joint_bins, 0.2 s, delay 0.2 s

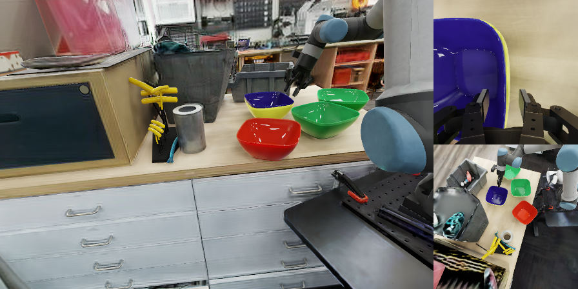R joints -211 -61 95 -120 -66 -15, 649 -114 113, 15 38 -91, -26 -88 -41, 36. Camera -99 562 397, 81 -32 -48, -40 -91 -8

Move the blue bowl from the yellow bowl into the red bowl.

128 128 128 128 128 128 17
